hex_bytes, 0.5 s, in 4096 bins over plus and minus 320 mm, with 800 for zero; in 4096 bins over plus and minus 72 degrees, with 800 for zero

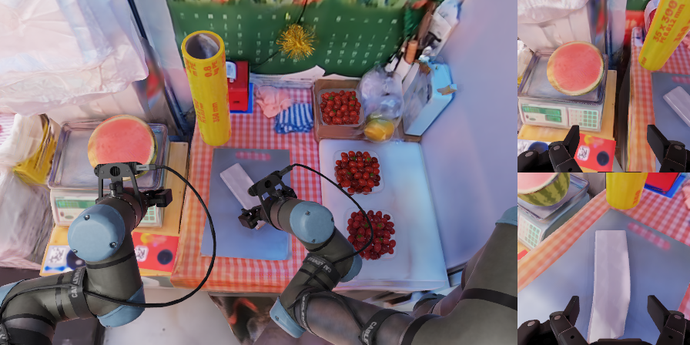R 21 916 347, -33 82 46, 81 0 58, 87. L -247 785 319, -5 82 57, 100 0 10, 84. Camera 1147, 2 90 43, 100 -3 0

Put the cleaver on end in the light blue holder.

7DD8088B4800800800008800800800800800800081
